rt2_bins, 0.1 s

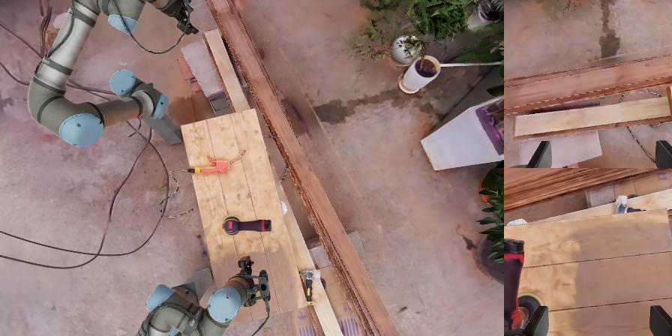R 361 -402 1050, 27 -2 -96, -10 -99 -1, 87. L 373 562 1112, 47 0 -88, 1 -100 0, 87. Camera 405 -209 2148, 4 16 -99, 97 -24 0

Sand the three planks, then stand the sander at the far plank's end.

0 127 146 118 129 134 125 1 128 128 128 128 128 128 1
